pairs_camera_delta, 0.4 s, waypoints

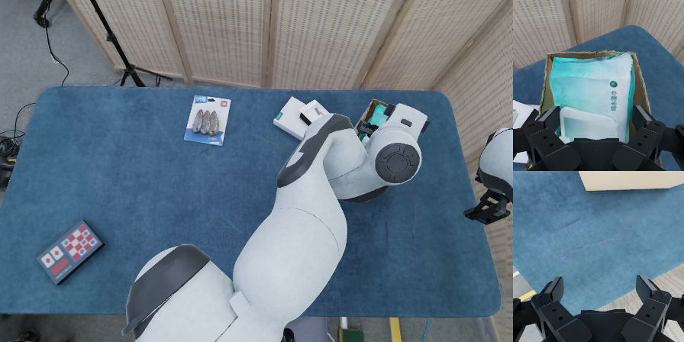R 471 56 651, -2 37 93, 51 -80 33, 85. L 342 -96 803, 33 -25 91, 86 48 -18, 84. Camera 860, 2 -37 -93

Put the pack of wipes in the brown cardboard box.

L: position x=+0 y=+1 z=+0 rotation rx=+0.3 ry=-0.2 rz=+0.1 grip=+1
